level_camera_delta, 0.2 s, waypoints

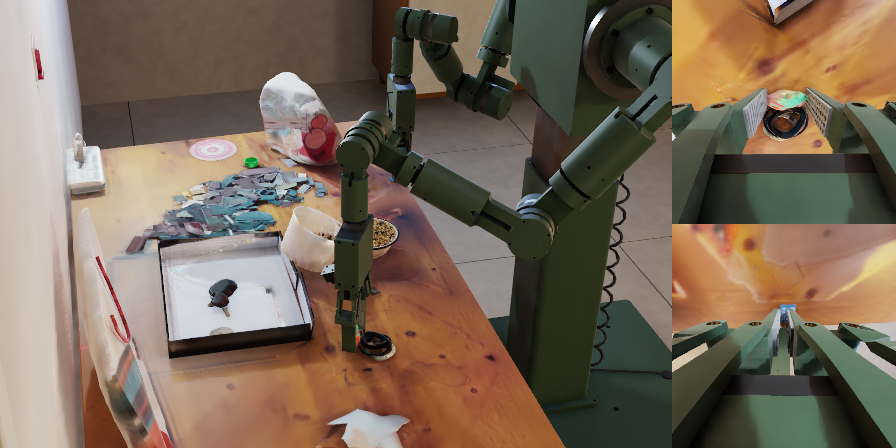R 134 1089 2031, 0 100 -1, -16 1 99, 7. L 30 1087 1452, 1 100 0, 28 0 96, 47. Camera 1106, 0 51 86, 100 0 0

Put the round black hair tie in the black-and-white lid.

R504500501500498500503 L499487500500500500492
